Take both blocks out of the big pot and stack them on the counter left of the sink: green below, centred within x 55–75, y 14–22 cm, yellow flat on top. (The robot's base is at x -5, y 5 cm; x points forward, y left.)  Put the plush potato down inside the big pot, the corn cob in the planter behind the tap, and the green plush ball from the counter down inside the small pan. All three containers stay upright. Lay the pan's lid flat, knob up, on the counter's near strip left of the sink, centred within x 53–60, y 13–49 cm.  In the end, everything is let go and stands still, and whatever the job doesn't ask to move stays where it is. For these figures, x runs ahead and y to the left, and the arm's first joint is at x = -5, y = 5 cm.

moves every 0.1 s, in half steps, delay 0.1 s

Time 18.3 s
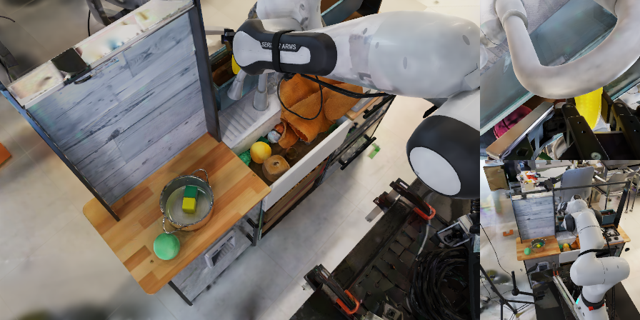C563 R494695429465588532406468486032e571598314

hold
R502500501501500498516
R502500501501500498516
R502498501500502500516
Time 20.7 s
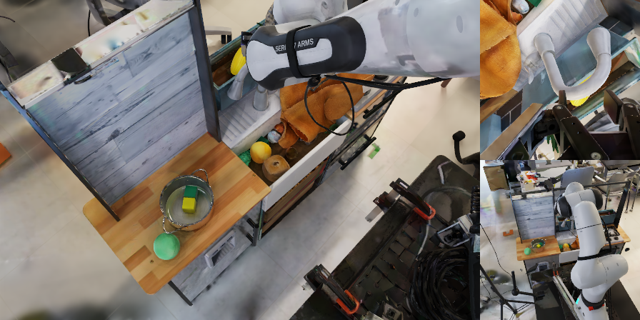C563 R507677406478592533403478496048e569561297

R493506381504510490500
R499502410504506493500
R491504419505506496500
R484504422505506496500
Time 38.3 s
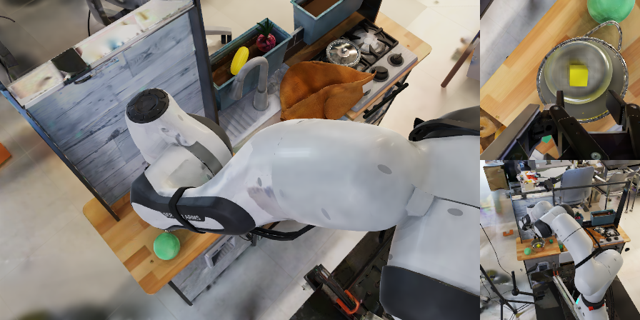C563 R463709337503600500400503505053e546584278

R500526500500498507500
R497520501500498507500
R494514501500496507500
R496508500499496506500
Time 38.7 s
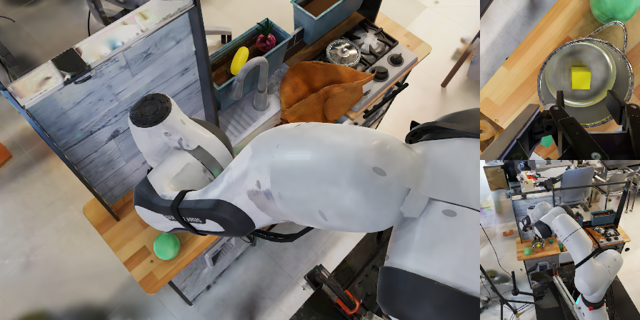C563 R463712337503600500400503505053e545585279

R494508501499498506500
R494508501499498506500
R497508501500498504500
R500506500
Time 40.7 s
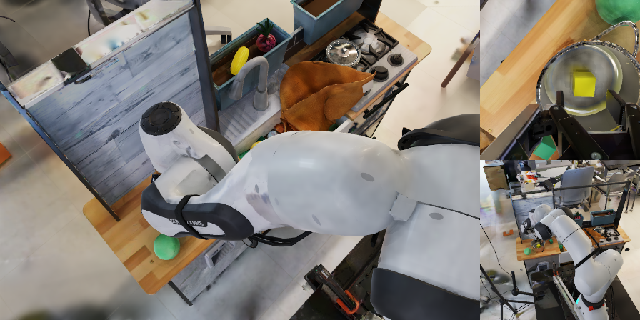C563 R464718337501600500400501505053e545588279

R486524508
R486524508
R483524508
R483524508
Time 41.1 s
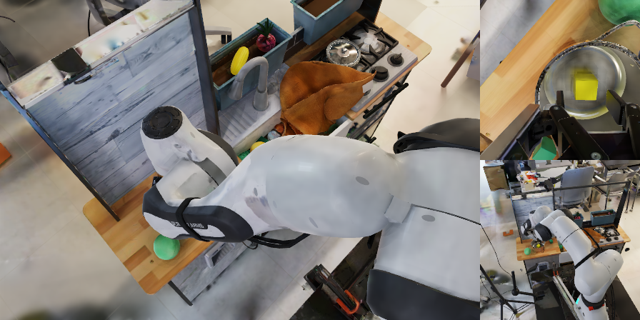C563 R464721337501600500400501505053e544591279

R483524508
R486518508
R486512508
R486508508
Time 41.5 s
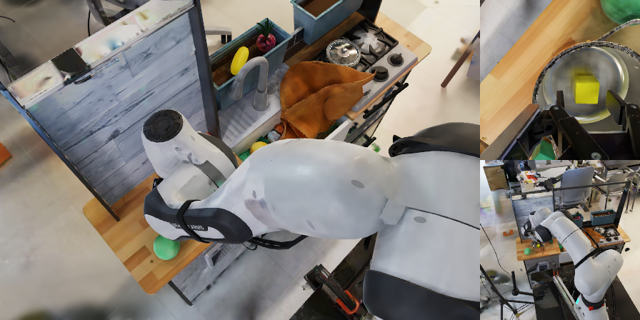C563 R464724337501600500400501505053e544593280

R486504508
R487504506
R487504506
R490504505
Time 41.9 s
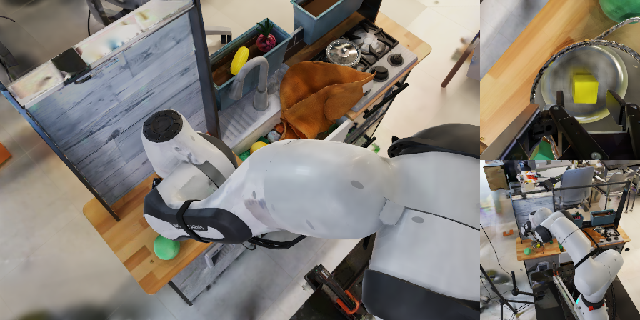C563 R463724337500600500400500506053e544594280

R493504503
R497508501
R501512498
R504514498
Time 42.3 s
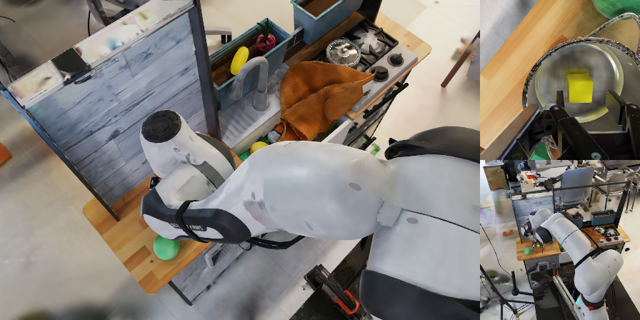C563 R461725338499600500400499507053e544596280

R506514499
R506514499
R506514499
R504514498
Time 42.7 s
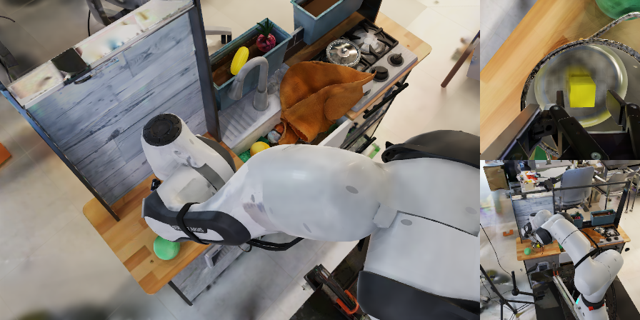C563 R462727338500600500400500508053e544598280

R504514498
R503510499
R503504499
hold
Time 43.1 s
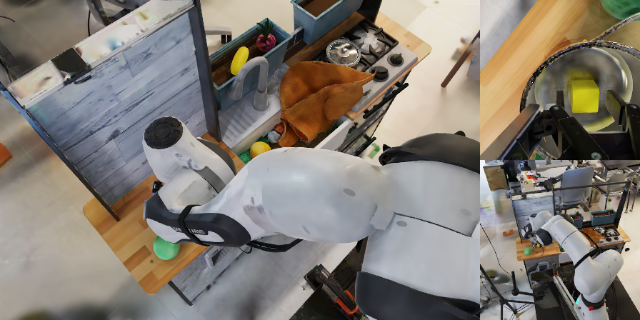C563 R462730337500600500400500508053e544600281

hold
R502496501
R503496499
R503496499
R503498499
R503498499
R503498499
R503498499
R503498499
R503498499
R503498499
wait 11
R501498498498500499460
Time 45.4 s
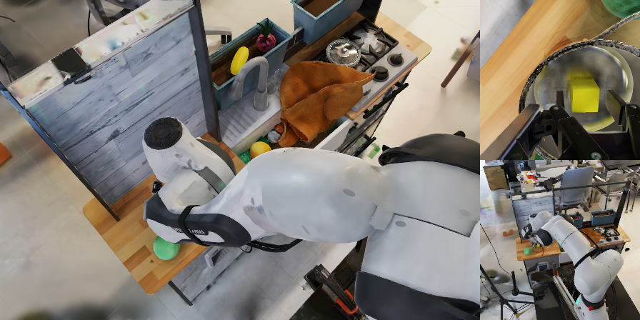C563 R462730338500600500400500507053e544600281

R503498499498500499460
R501498498498500499460
R500498500500500500460
R500498500500500500469
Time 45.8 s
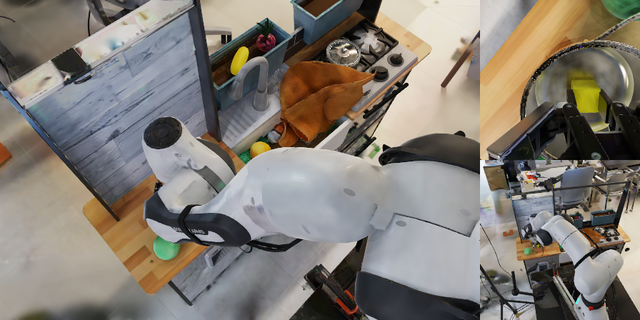C563 R462730337501600500400501507030e544600281

R502502501500500500471
R502502501500500500471
R502502501500500500471
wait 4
R500484500
R500466500
R500428500
R503396499
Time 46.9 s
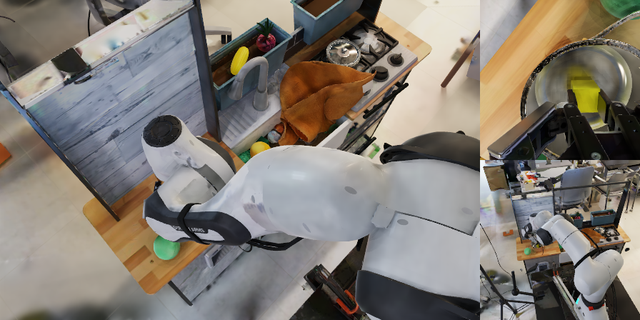C563 R462728338500600500400500507029e544598281

R510386506500504500490
R520388513498510499490
R538416533499524497490
R550442549499538497490
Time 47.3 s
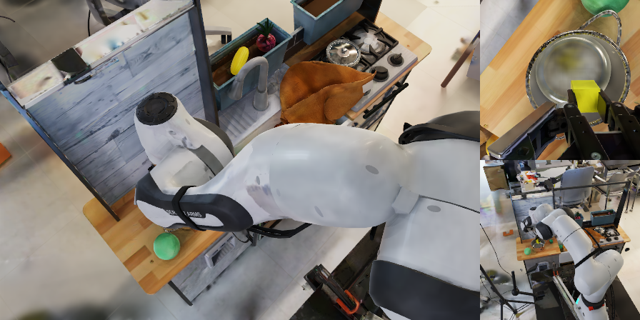C563 R461715339499600500400499509029e545589281

R556470565501546498490
R557486572500548500490
R547494564500540500490
R542500566499542502490
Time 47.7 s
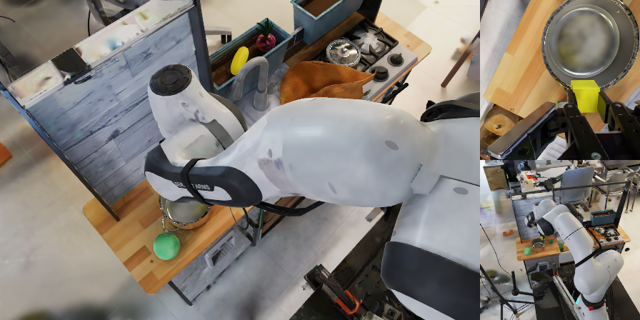C563 R468708348501600500404500527029e547583282

R535502561499542502490
R528504554499536502490
R520512548499534502490
R512520542501530503490
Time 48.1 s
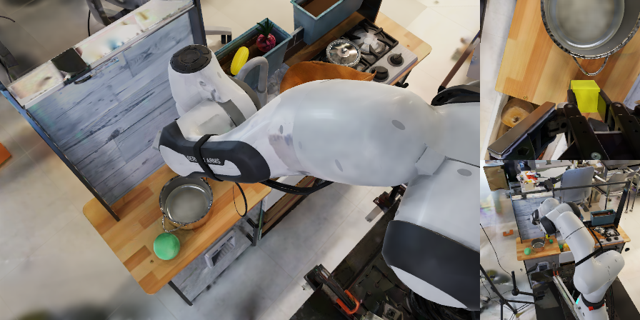C563 R477708359501600499411501547029e550583286

R505524538502528501490
R500526535502524501490
R490522527503516502490
R485522521502510504490
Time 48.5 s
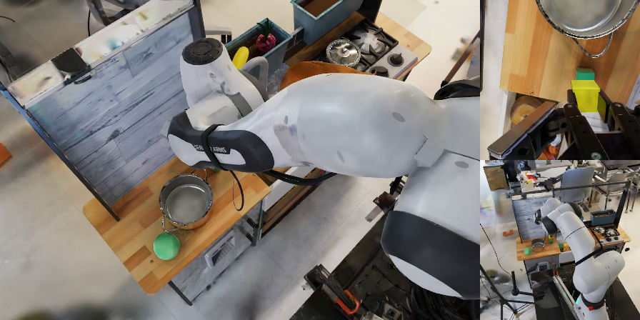C563 R481710363502600499418502557029e550584288

R481522519502508504490
R480524518502506504490
R481528519502506504490
R481530519503506502490
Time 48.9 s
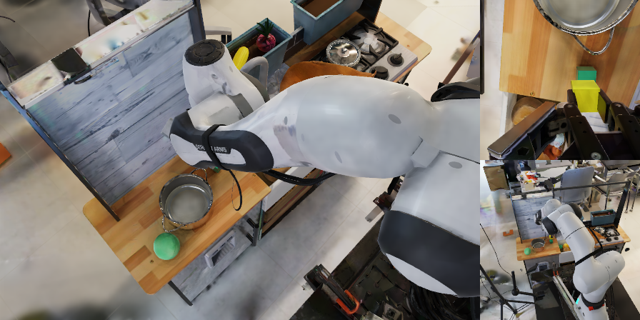C563 R482712364502600498420502560029e550586289

R480526518502504504490
R478520517
R478514517
R478510517
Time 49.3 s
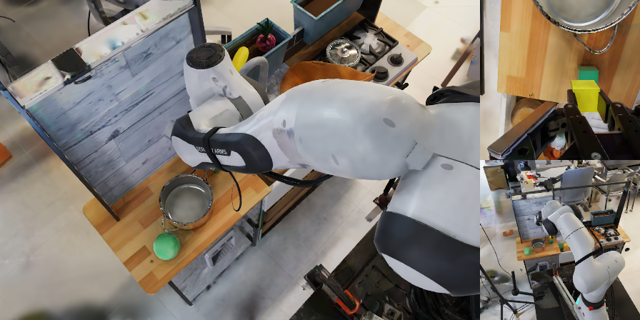C563 R482714364502600498420503560029e550588290

R477508514
R480506514
R485504509
R491502506
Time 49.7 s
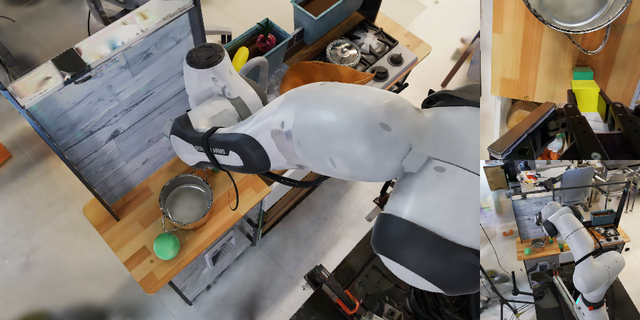C563 R480715365500600499421501561029e550590290

R496498502
hold
R501496498
R502496497
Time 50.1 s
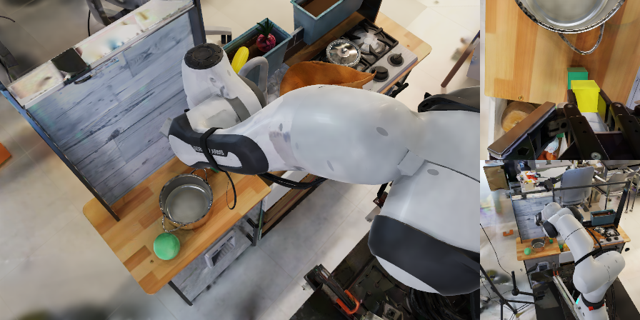C563 R479716367500600500421500561029e550592290

R502498497
R502498497
R502498497
R502498497
R502498497
R504498498
R504498498
R504498498
R504498498
R504498498
R504498498
R504498498
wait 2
R501496498
R498496499
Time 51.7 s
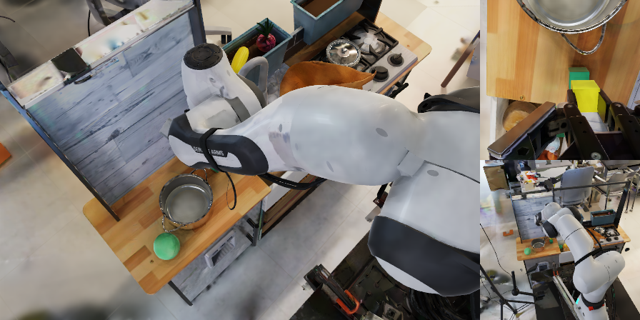C563 R479716366500600499421501561029e550592290

hold
hold
hold
hold
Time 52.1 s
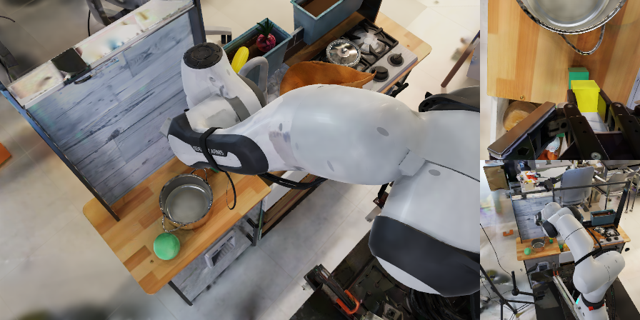C563 R479715366500600499421501561029e550591290

hold
R500514500500498500490
R499524502500496500490
R499530502502494501490
R496536502502492501490
R493534503502492501490
R491536506503492502490
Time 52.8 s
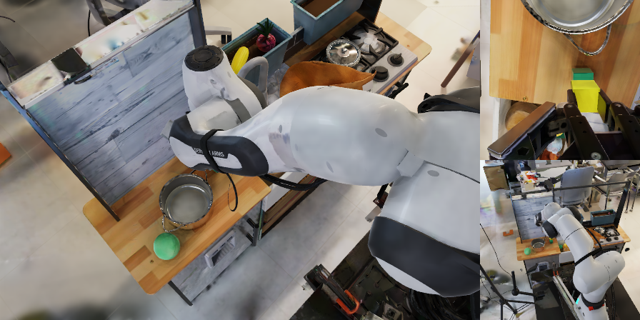C563 R480717365501600499421502561029e550592290

R489536510503492502490
R487532513503492502490
R484532514504492505490
R482530517504492505490
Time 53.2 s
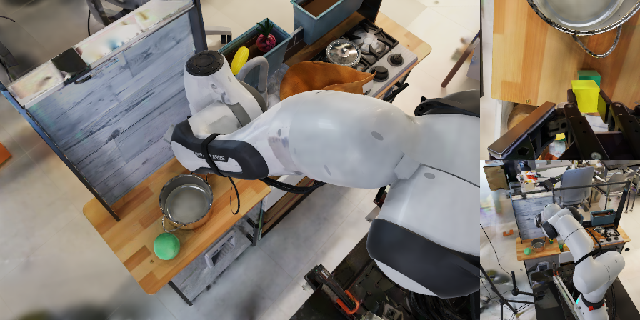C563 R481719364502600498421503561029e549593290

R481526516504492505490
R480524518504492505490
R480522518504492505490
R481520519504494505490
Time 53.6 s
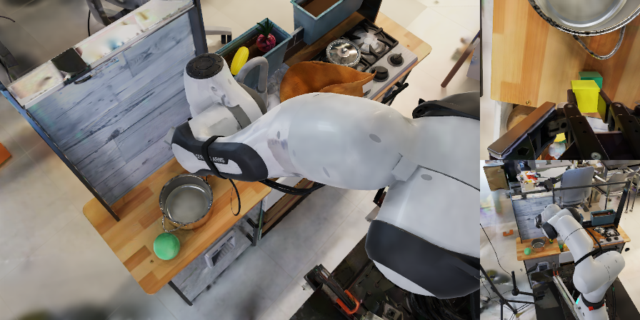C563 R482721364502600498420503560029e549594290

R481520519504494505490
R482518517504494505490
R482516517504494505490
R483510516504496505490
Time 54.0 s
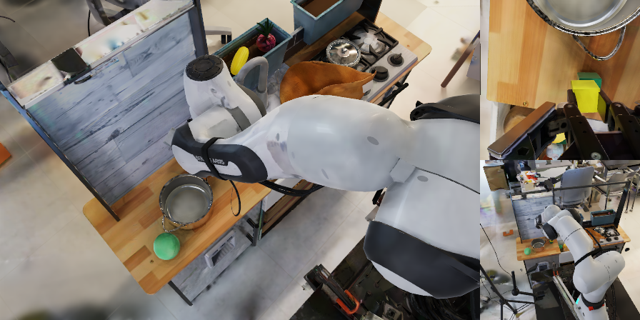C563 R481722365502600499419502559029e549596290

R488502512
R492500505
hold
hold
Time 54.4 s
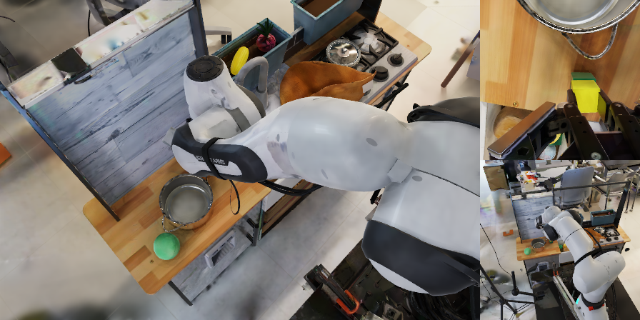C563 R479723366500600500418500558029e550598291

hold
hold
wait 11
R504498498498500499540
R504498498498500499540
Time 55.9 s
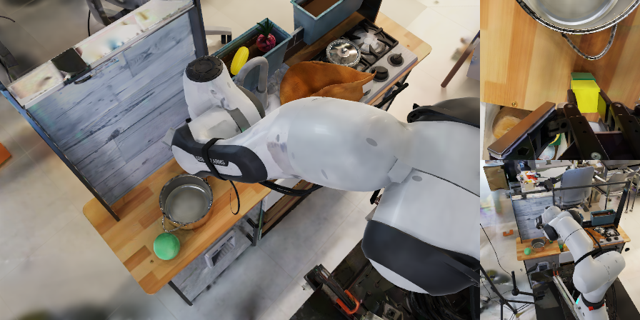C563 R479723366500600500418500558029e550598291

R504498498498500499540
R502494501500500500540
R498490503500500500540
R497488505500500500533
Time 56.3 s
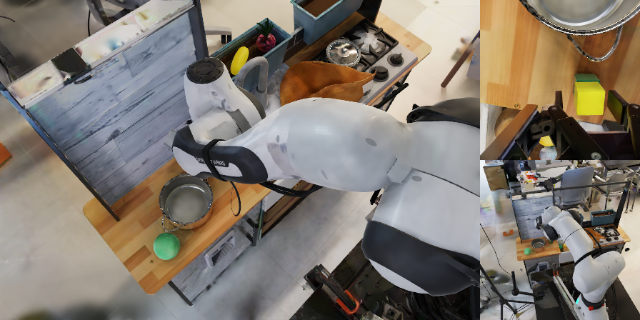C563 R480724366500600500418500558061e550598291

R498468503500500500523
R498446503500500500514
R507432500500498500500
R519424495498494499500
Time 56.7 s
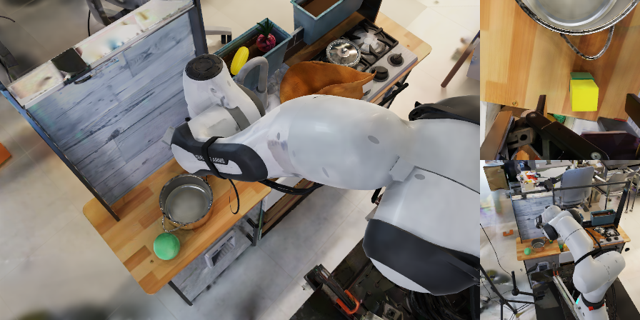C563 R478721367499600500418499558088e550596291

R542440486495480497500
R562456479491468495500
R577476474490456494500
R582488473487452494500
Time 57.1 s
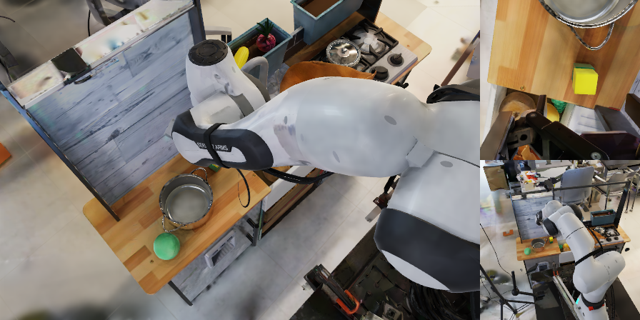C563 R482713366500600499413500550088e551587290

R581496479488448497500
R578500487487448499500
R575506499486448503500
R574510510485448505500
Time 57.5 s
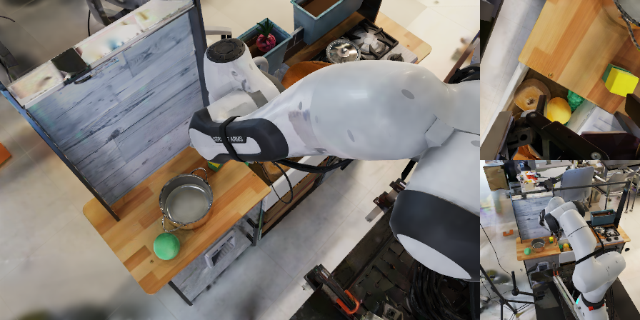C563 R492714364504600495405506530088e553582291

R572518523487448506500
R572524532487448506500
R569530537487448506500
R565534542487448506500
